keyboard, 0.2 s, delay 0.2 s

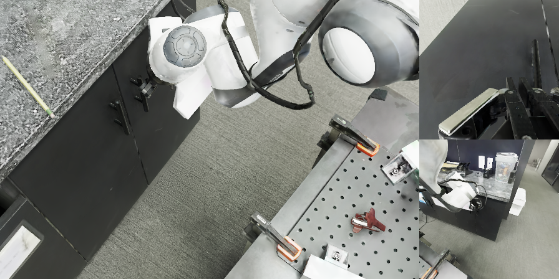R -122 959 648, -24 87 42, -61 21 -77, 14. Camera 817, 0 89 45, 100 0 0

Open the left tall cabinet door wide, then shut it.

> a14 f2 s20 k2 j2 z14
